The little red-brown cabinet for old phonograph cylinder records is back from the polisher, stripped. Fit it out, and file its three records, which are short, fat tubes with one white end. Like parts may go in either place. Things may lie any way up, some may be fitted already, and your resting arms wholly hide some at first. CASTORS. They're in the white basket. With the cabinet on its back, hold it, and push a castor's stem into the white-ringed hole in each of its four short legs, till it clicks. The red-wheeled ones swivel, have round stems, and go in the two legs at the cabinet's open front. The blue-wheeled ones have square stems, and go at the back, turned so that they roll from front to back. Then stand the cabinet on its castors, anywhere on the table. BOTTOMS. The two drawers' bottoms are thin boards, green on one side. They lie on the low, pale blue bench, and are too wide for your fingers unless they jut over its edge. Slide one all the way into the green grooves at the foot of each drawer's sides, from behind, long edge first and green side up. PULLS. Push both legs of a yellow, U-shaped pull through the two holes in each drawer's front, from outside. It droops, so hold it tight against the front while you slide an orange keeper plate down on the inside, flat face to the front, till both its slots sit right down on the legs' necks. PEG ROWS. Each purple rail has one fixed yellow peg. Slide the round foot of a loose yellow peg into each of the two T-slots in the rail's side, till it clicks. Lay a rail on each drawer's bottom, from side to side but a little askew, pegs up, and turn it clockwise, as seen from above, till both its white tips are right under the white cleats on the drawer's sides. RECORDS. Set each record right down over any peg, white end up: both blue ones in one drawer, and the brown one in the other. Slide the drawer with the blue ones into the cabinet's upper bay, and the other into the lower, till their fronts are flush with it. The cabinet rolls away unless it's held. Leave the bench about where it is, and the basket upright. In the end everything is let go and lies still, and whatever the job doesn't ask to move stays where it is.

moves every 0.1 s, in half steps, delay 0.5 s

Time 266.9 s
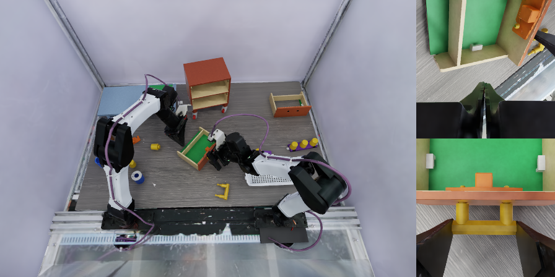C560 R506716360438563547558497582067 L470705369547586482575450457003

L499506536539546474500
L501510537539548474500
L501514537537548475500
L502520539535546475500
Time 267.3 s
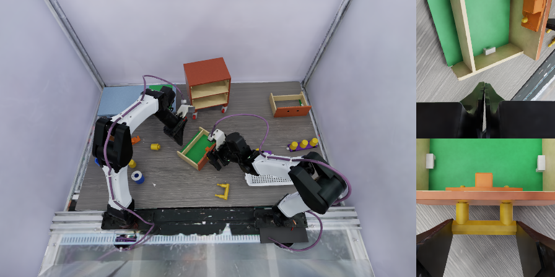C560 R506716360438563547558497582067 L469707371550585485560453435003

L504526538533546476500
L505530540531546477500
L505530540531546477500
L503526540532546474500
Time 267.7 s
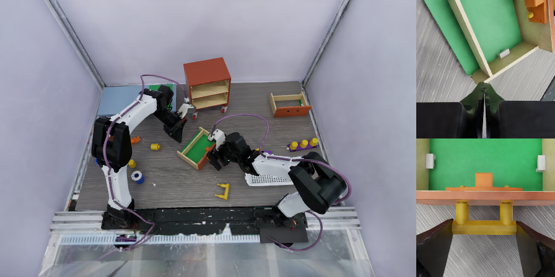C560 R506716360438563547558497582067 L468707374554583488540462416003

L505522544534546474500
L505518546536546473500
L508516547536546473500
L508514547536546473500
